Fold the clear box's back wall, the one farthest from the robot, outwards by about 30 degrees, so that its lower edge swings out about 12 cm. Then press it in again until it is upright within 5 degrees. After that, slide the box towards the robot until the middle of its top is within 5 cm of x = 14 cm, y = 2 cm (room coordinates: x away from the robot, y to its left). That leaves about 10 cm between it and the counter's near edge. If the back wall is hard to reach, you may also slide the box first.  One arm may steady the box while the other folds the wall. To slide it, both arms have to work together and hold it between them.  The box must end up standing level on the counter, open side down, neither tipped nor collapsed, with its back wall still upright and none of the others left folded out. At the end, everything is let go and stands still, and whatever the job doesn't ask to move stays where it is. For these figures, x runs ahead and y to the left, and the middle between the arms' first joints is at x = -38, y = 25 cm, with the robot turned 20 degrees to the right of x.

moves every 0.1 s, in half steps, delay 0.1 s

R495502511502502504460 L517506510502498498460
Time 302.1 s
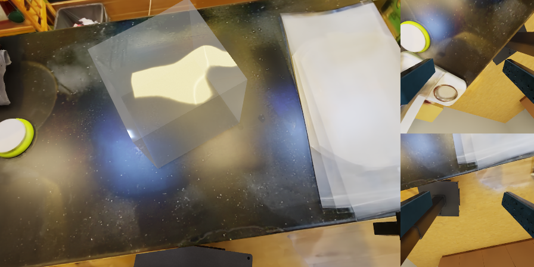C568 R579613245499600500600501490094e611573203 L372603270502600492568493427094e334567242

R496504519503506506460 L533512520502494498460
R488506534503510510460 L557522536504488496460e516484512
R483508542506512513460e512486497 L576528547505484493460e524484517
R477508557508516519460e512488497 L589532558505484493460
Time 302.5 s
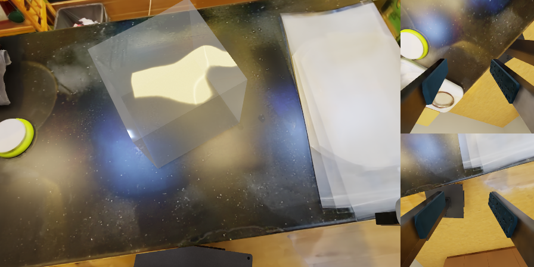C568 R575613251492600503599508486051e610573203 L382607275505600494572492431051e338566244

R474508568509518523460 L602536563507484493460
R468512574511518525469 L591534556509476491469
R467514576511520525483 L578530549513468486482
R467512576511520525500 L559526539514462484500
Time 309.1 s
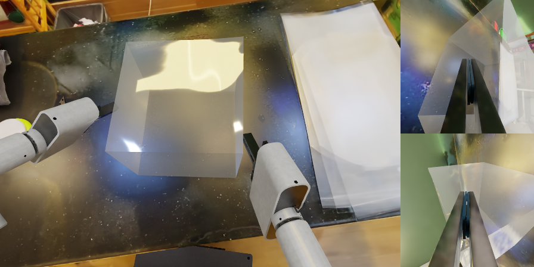C568 R517623294479544587497589455000e545618163 L438626315541562567572433518000e355603223

R527520571498486498500e580490577 L473506525
R522524582496482498500 L480516537
R514526585494478499500 L489524546
R508524588494478499500 L501524546
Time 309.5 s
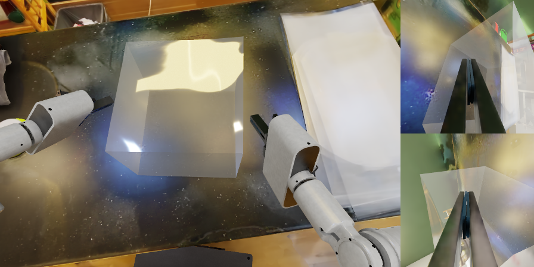C568 R522629308470547583503588452000e558614178 L434628321541562567572433518000e353601224

R506522588496478496500 L511520543
R489510574498488498500 L520510532
R475500561 L525500523
R469498532 L525498511
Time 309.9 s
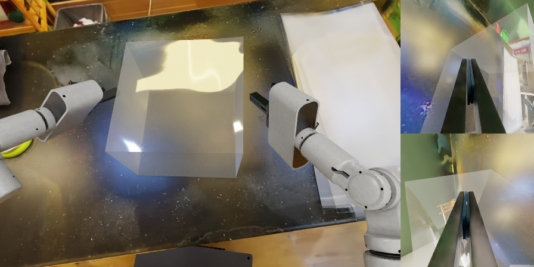C568 R521633325462550578511586450000e566605195 L436632329540562568572433518000e356598228

R475496509 L525498503
R480498500 L520500500
R484498500 L516500500
R492500501 L508500499
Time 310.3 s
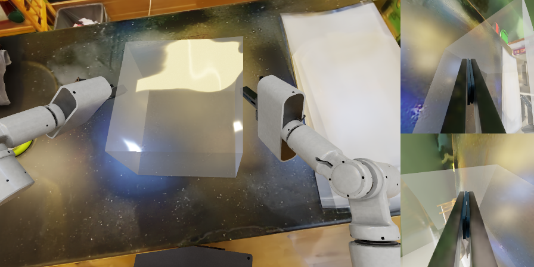C568 R517633328462550578511586451000e562603198 L440632330540562568572433518000e360598229

L504498500
hold
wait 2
R503502492 L505504493500502500500
R508504485 L511506489500504498500
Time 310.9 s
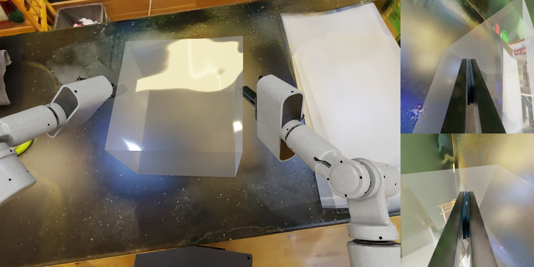C568 R517633328462549578510586451000e561603198 L441632331539562568573434518000e361598229

R515506474500504500500 L518504484500506498500
R518506466 L523504477
R523510453500506500500 L529506470500506500500
R526510445500508500500 L534506466500508500500
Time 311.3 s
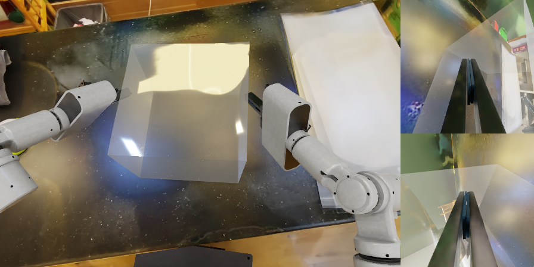C568 R521633322464549580509587451000e563607192 L444632327542561567573433515000e361599228

R527512438498508500500 L534506462500510500500
R527510436498508500500 L534506460498510500500
R519510441500506498500 L528506461498508500500
R516510446500506498500 L524506463500508500500
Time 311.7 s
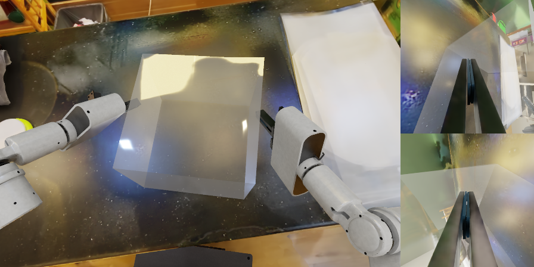C568 R526633312469548582505587451000e565613181 L450633321545562564574433512000e362600226

R511510454 L519506470500506498500
R506510463498504500500 L511506477500506498500
R502508470 L508506481
R499508474 L506506481e508514483
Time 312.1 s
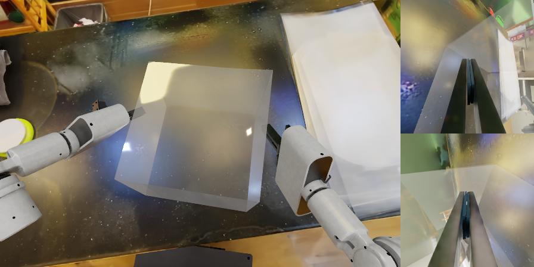C568 R529634302473548583504587451000e564617172 L453634315549561563574433508000e361602224

R499508476500502500500 L504506481498504500500e508514483
R499508478 L506506483
R497508478498502500500 L504506483
R497506478 L502506484500504500500
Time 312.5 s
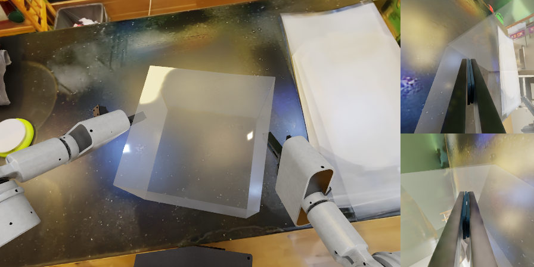C568 R529635298474548584503587451000e564619167 L454635312550561561574433507000e362604221

R504500483 L493500491
R513494490 L486492498
R521492493 L478492503
R532492494 L468492506
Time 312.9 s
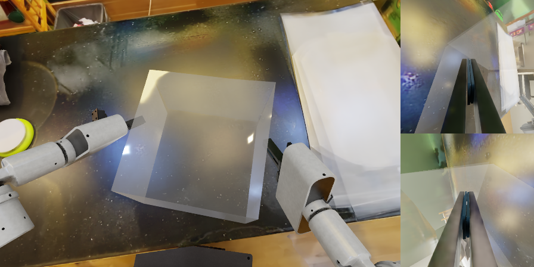C568 R529636294473550583503586449000e564619165 L454635309551561560574433506000e360605221

R520494496 L478496505
R506498499 L494500501
hold
hold
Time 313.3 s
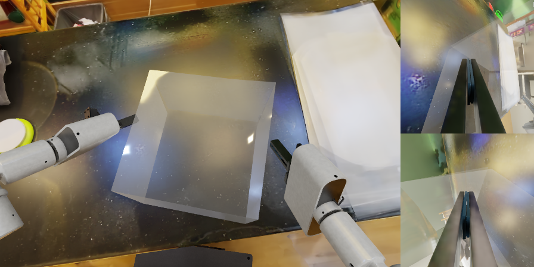C568 R533635294473550583503586449000e568619164 L450634310551562560574433505000e356604222

hold
R501504506 L500488500500506504500
R503510512500496498500 L502476500503512508500
R506516517500492496500 L504458500505522511500
R509520521500490496500 L504448498506528515500
R509524527499488494500 L502440502506530515500
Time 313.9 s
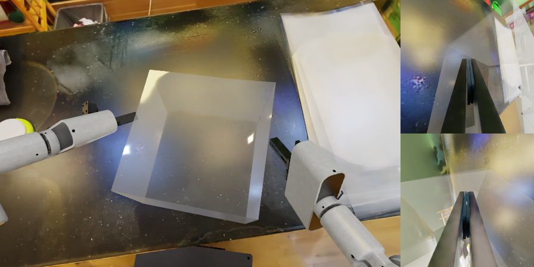C568 R533637295471550582505586449000e570619166 L451629309554563556577437497000e354599226

R510526533499486494500 L504440500506530515500e491442547
R510526535499484494500 L506442499506530515500e501446540
R512526533499486494500 L510446497506530515500
R512524531499486494500 L519446494506524513500
